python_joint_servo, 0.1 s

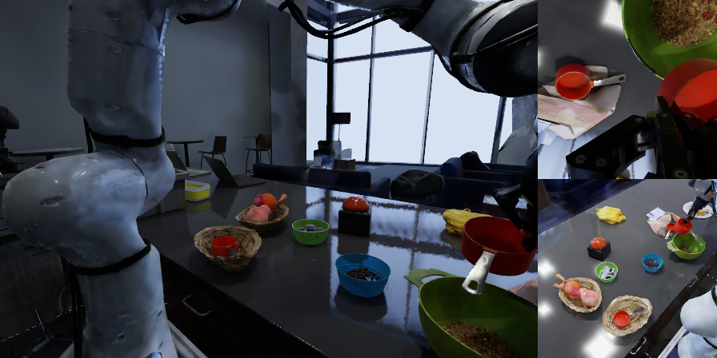R joints -56 11 -1 -110 22 124 -89, 389 -483 189, 28 10 -96, -33 94 0, 4. Camera -133 -422 370, 74 64 -21, 65 -76 -2
arm.servo_j([-0.975, 0.193, -0.017, -1.926, 0.375, 2.163, -1.545])
arm.gripper.move(0.004)

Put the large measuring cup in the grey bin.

arm.servo_j([-0.936, 0.024, 0.004, -2.140, 0.373, 2.240, -1.478])
arm.gripper.move(0.000)
